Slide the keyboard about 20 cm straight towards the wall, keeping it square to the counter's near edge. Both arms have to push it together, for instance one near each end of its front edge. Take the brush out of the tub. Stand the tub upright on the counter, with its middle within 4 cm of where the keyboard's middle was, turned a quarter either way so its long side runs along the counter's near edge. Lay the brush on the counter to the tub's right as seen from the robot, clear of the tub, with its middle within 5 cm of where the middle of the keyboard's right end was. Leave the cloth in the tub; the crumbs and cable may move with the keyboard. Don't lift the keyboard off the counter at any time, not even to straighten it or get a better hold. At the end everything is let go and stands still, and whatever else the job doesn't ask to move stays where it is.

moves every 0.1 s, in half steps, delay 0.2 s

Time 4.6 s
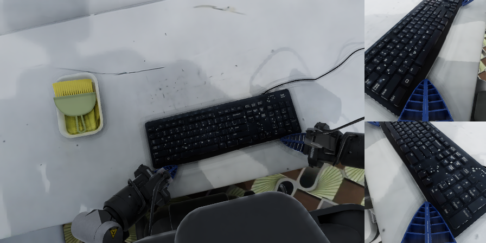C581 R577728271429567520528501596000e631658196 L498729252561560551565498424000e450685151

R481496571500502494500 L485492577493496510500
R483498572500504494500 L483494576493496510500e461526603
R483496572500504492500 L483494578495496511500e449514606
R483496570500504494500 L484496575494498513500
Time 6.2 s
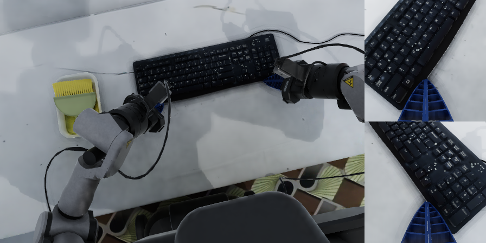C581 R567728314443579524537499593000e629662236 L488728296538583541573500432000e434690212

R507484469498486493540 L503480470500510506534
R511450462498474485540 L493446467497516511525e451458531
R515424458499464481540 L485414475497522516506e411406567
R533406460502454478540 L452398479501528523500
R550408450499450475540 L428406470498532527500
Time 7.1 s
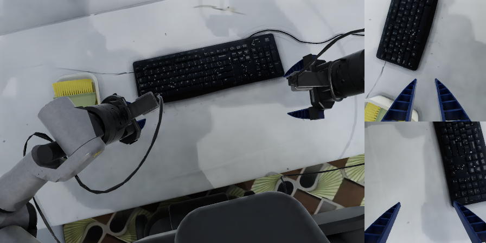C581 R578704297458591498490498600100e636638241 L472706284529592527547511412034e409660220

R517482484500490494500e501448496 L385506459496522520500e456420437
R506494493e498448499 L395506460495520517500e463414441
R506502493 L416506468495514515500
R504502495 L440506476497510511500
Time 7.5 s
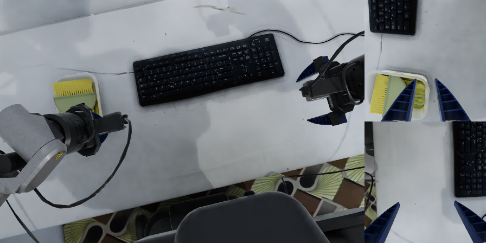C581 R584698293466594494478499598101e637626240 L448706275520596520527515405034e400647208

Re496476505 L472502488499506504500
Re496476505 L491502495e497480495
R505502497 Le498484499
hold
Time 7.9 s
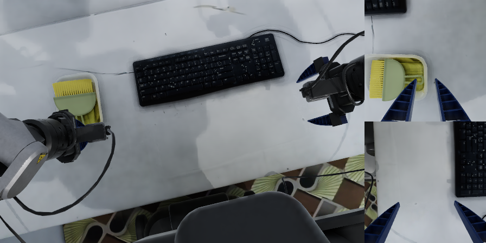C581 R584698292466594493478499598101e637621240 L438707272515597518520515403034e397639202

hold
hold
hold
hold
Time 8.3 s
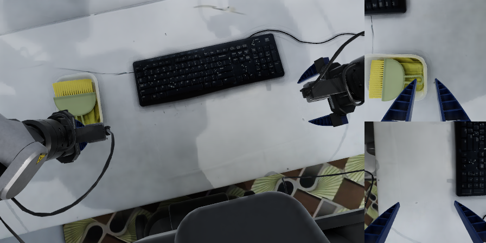C581 R585698292466594493478500598101e637620240 L437707272515597518520515403034e397638202

hold
hold
L503516505
L504532507
L506544508500502500500
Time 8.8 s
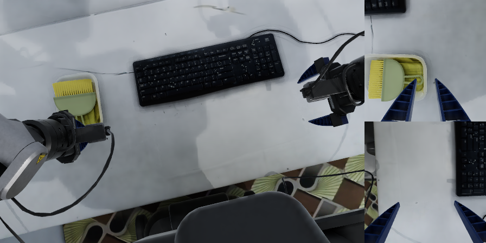C581 R585698292466594493478500598101e637620240 L438708272515597518520514403034e397638202

L504550507e504514514
L505550506498502499500e504510514
L502542507
L502524507499502502467
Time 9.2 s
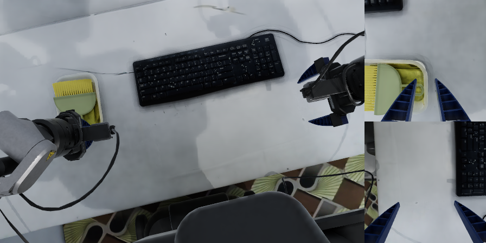C581 R585698292466594493478500598101e637620240 L439716273515597517519514403034e398642204

L501508502500502500467
L499498502502500501480
L500498500500500500494e498484501
L500498500500500500494e499482504
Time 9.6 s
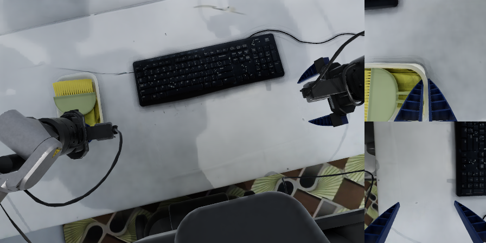C581 R585698292466594493478500598101e637620240 L439720274515597517518514403007e398644205

L500498500500500500494
L500486500
L500474500
L501456502
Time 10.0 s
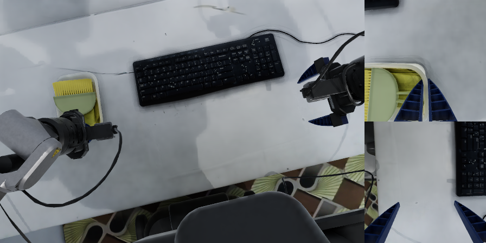C581 R585698292466594493478500598101e637620240 L439720274515597517518514403007e398641206

L505444504
L511450503
L516462503e500466508
L510480501e500474506
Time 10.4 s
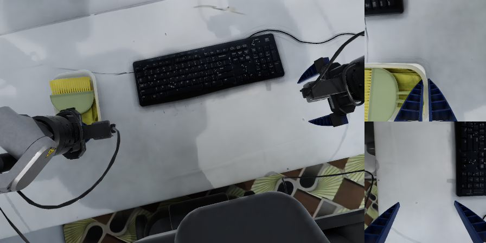C581 R585698292466594493478500598101e637620240 L440712274515597516518514403007e397638206

L502492501
hold
hold
hold
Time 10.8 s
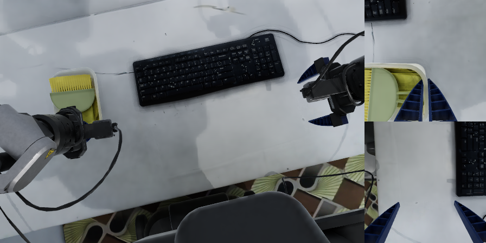C581 R585698292466594493478500598101e637620240 L441708274515597517518514403007e397635207

hold
hold
hold
hold
hold
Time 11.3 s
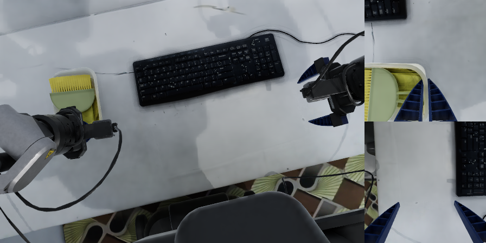C581 R585698292466594493478500598101e637620240 L441708274515597517518514403007e397634207

L515500498500508500494
L530500497500518500494
L557498492500534500494
L574496491502544501494
L589494489502552501494
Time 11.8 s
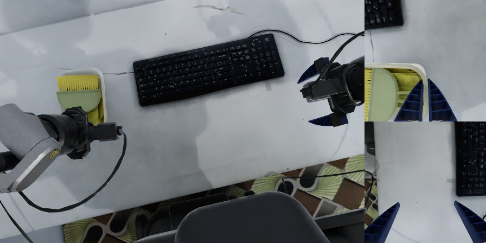C581 R585698292466594493478500598101e637620240 L446708273517597515509514401007e398636209

L595494489500554500494e525504564
L599494490500556500494e531498572
L597494489502558501494
L598496488502558501494
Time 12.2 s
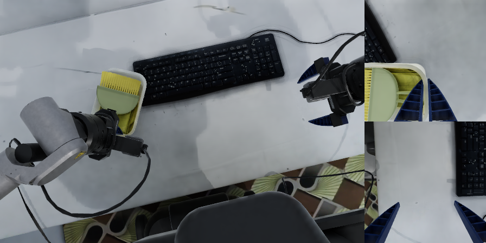C581 R585698292466594493478500598101e637620240 L464707271521597508473514405007e402639220

L598498486500558500494
L598500488500556500494e560496579
L598502488500556500494e567486576
L595504489501558502494
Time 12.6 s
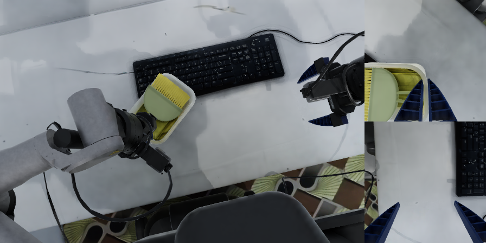C581 R585698292466594493478500598101e637620240 L484707268523597500436515424007e412642235

L596504487501556502494
L585506488500554500494
L574506491500552500494e574480547
L554520493500534500494e557474534
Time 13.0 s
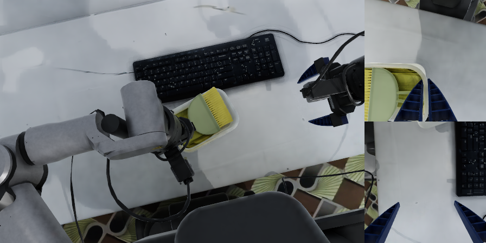C581 R585698292466594493478500598101e637620240 L503708265520598491411515456007e427641249

L540530498501520502494
L522544496499510502494
L515548498
L502544499e507496504
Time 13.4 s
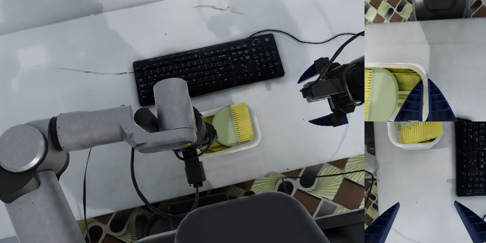C581 R585698292466594493478500598101e637620240 L514712264518598487404515477007e438639255

L501534496e507486504
L495516503501500502518
L498506501499500502518
L499502502500500500514
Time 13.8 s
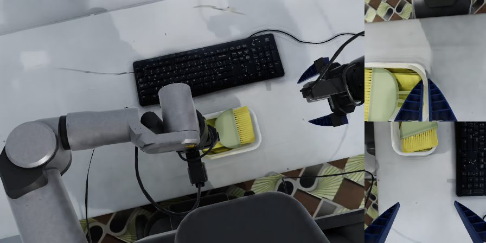C581 R585698292466594493478500598101e637620240 L515719263518597486404515478009e440640256

Le501490502
Le501490502
hold
hold
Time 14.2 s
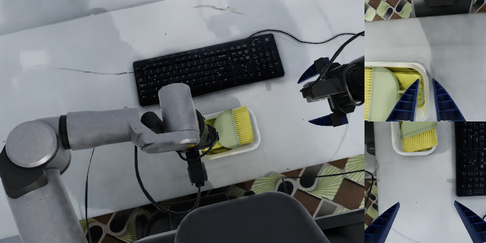C581 R585698292466594493478500598101e637620240 L515720264518597487404515478024e441639256

hold
hold
R487500496 L497482503
R473502492501498498500 L492462506
R452502488e490486518 L480442511500496500540
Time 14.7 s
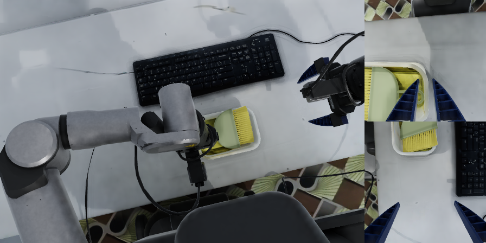C581 R584698292466594493478500598101e636620240 L515720264518597486404514478024e440638256

R436500483e491498524 L467434511500494500540
R421502476501496496500 L437434515496482501540e445444473
R406504472501494496500 L412440515492472500540e427444459
R392504470502492499500 L387452514491466502533
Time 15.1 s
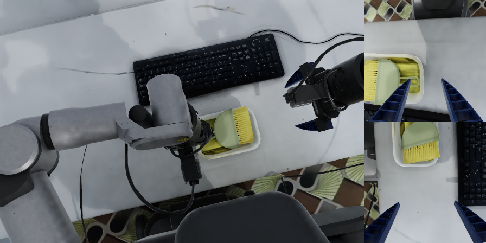C581 R575699288469595493479500598101e635620244 L509708265518597485405514473063e434632253

R393506472502492499500e465550562 L381460508489464501518
R394508470502492499500e452544569 L377472501489464501505
R396510471502494499500 L373482498489464501500
R397512469502494499500 L374486496487464502500
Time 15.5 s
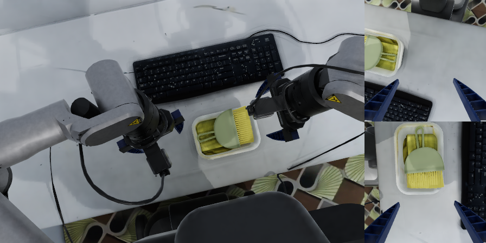C581 R555702282472596492477501597101e629632255 L486699267521596483413511451101e419623242

R399514468502492499500 L373486498487464502500
R411514471501492498500e426518559 L384486497489466501500
R422514475e433500551 L392488497490468499500
R445510488 L420492497492476500500
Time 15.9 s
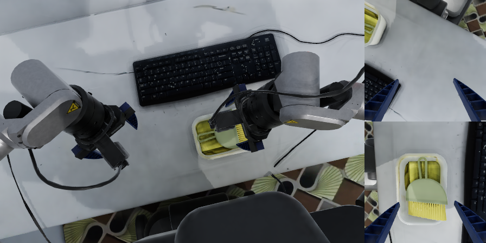C581 R536705276474596493474500597101e616642268 L461696266525595480428504431102e407620227

R460508488502496499500 L440494497496482501500e493480475
R478504496 L473498498498492501500e499482489
R492500498e493486508 L489498503
Re501482504
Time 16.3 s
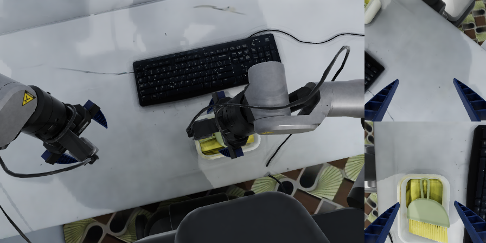C581 R526707273475596493472500596101e606642275 L446694265528594480439501421102e403618220

R501498504
hold
hold
hold
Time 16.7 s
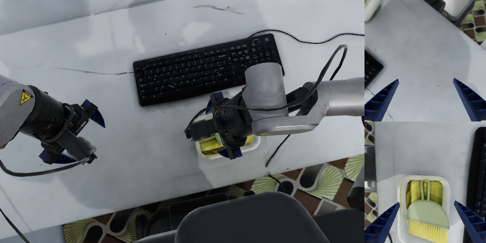C581 R525707273475597493472500596101e606641275 L445694265527594480439500421102e403617219

hold
R496514499500502500460
R493530496500502500460
R493546489498500499460
R491552489499500498475e489498507
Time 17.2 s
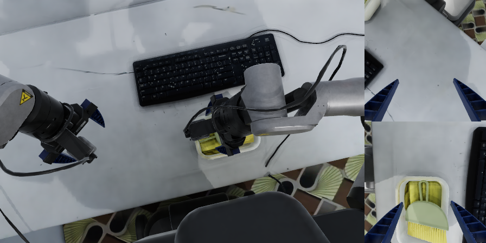C581 R524708273475597494473499596078e605641276 L445694265527594480439500420102e403617219

R493548489499500498488e489488509
R497540497
R501522498501500498460
R501508496498500499460
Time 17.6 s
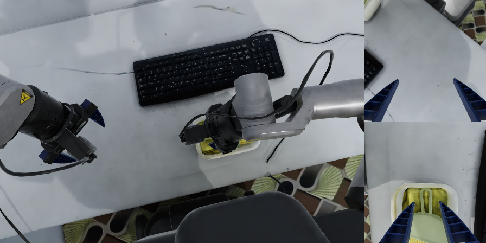C581 R522718272475597493473499596045e603642276 L445694265527594480439500420102e403617219

R501502498500500500469e498476506
R500502500500500500480e498472508
R506500502501500498480
R506500502501500498480
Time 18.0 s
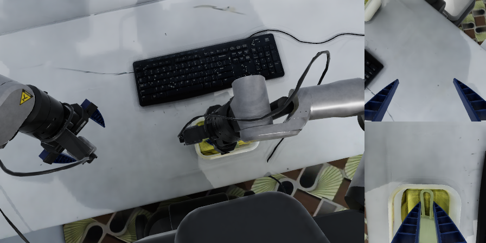C581 R522719271475597493473500596020e602642277 L445694265527594480439500420102e403617219

R500488500
R500474500
R499458502e502454507
R499448504e502446507
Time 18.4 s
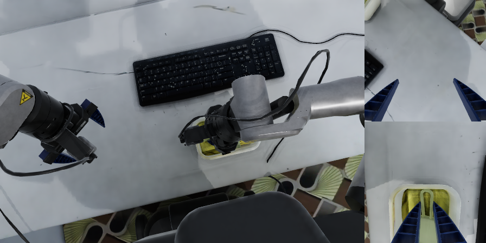C581 R522718271476597493473500596020e602639278 L445694265527594480439500420102e403617219

R498454506
R498462506
R499480502
R499492504
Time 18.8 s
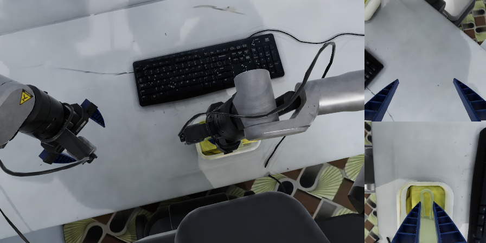C581 R522710271476597493473500596020e602633278 L445694265527594480439500420102e403617219

hold
hold
R519498506496500501490
R541498510492502500490
R575500522487506496490
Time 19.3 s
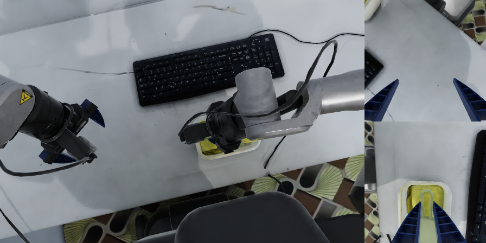C581 R523708271476597492472500596020e604631278 L445694265527594480439500420102e403617219

R596500527483506495490
R617500535481508494490
R628502534478508496490
R631502537477510493490
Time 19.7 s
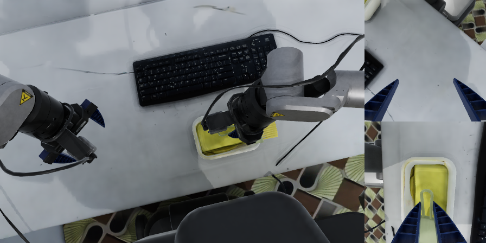C581 R539708275478596482472511595020e614627271 L445694265527594480439500420102e403617219

R631502537477510493490
R615512534479510494490
R606524530479510494490
R570554519487506496490
